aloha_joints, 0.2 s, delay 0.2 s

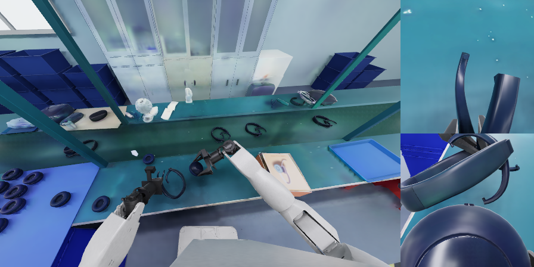R joints -18 -23 38 98 -4 -16 79, 420 83 182, -35 84 -43, 93 37 -4, 80. L joints -37 31 5 -131 50 44 -19, 374 290 126, 68 -14 -72, -4 -99 15, 14. Torso joints -240. Base. Camera 160 62 775, 65 1 -76, 0 -100 -1
[-0.650, 0.547, 0.094, -2.285, 0.876, 0.772, -0.337, 0.15, -0.315, -0.409, 0.666, 1.711, -0.078, -0.272, 1.372, 0.89, -0.240, 0.000, 0.000, 0.000]

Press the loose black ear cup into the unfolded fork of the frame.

[-0.637, 0.757, 0.078, -2.260, 0.898, 0.716, -0.121, 0.00, -0.353, -0.308, 0.650, 1.586, -0.248, -0.156, 1.447, 0.44, -0.240, 0.000, 0.000, 0.000]
